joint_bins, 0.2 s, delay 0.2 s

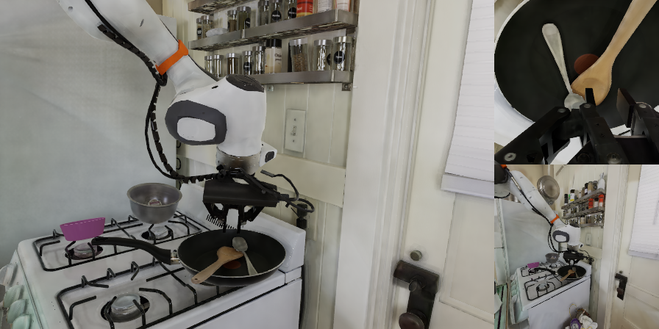R joints 9 4 -22 -136 37 141 -93, 525 -61 170, 19 33 -92, -78 62 6, 27. Camera 77 -629 456, 64 75 -19, 76 -65 4

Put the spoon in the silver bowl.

124 135 128 134 132 124 114 83
